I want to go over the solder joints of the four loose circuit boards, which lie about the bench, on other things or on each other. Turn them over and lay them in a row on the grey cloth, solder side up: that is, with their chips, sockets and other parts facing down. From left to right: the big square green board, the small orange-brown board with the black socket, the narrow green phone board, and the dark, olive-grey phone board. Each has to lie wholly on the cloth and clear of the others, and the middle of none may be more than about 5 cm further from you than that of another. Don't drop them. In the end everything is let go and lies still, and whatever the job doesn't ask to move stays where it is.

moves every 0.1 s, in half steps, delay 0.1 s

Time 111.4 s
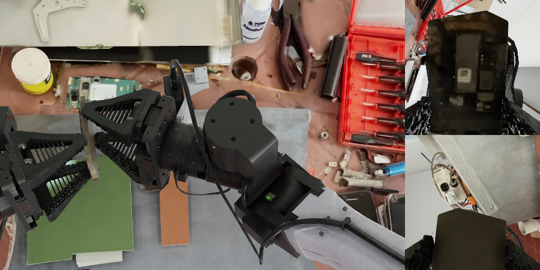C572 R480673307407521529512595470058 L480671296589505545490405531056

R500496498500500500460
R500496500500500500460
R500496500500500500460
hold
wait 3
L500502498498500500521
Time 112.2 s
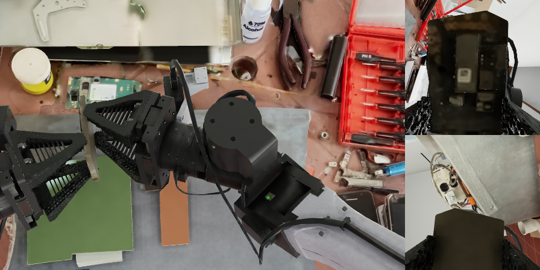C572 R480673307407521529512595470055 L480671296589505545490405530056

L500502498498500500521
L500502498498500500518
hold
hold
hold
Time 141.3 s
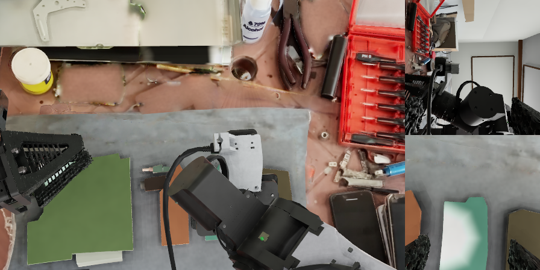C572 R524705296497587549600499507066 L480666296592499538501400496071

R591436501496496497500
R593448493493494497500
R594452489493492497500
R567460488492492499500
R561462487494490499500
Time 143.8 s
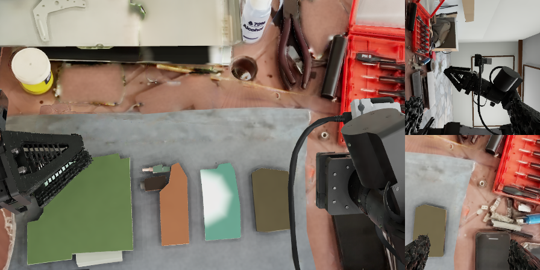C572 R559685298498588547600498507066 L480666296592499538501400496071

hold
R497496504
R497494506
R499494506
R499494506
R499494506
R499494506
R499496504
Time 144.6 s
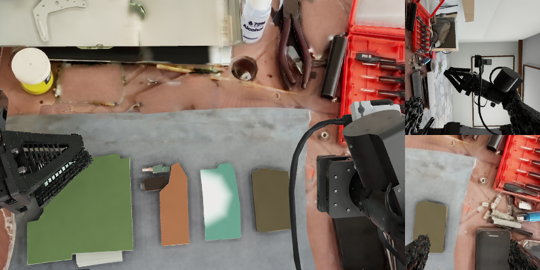C572 R559685298497589546600499508066 L480666296592499538501400496071

R499498504
hold
hold
hold
hold
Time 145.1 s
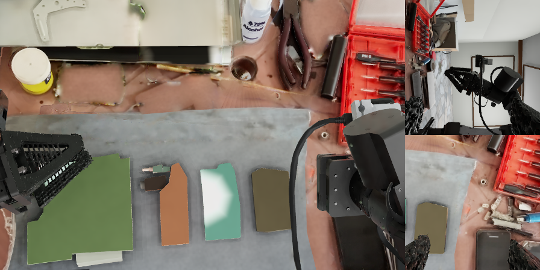C572 R559685298497588547600499508066 L480666296592499538501400496071

hold
hold
hold
hold
hold
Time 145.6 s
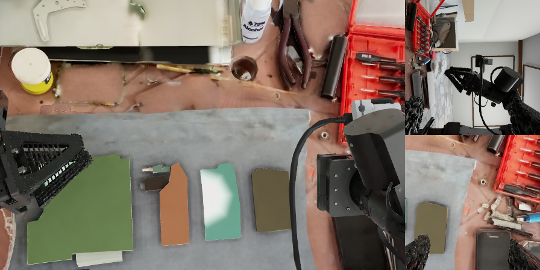C572 R559685298497588547600499508066 L480666296592499538501400496071

hold
hold
hold
hold
hold
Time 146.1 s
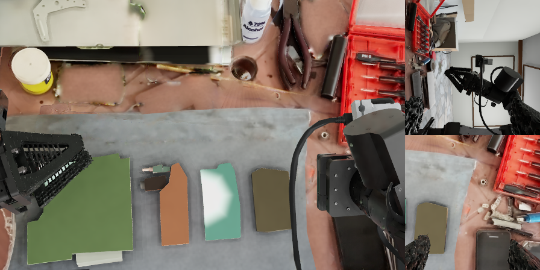C572 R559685298497588547600499508066 L480666296592499538501400496071

done
